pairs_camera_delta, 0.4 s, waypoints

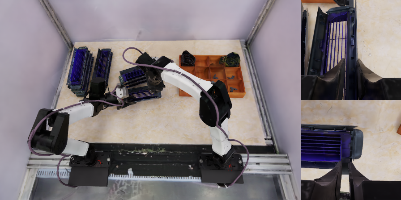R 22 -47 958, -4 12 99, 98 -17 6, 11. L -83 2 974, 95 -5 31, 17 93 -34, 18. Camera 956, -6 -48 -88

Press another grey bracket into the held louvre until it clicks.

R: position x=-1 y=-5 z=+1 rotation rx=+2.5 ry=+0.0 rz=+0.9 grip=-6 | L: position x=+0 y=+0 z=+0 rotation rx=+0.2 ry=+0.0 rz=+0.3 grip=-18
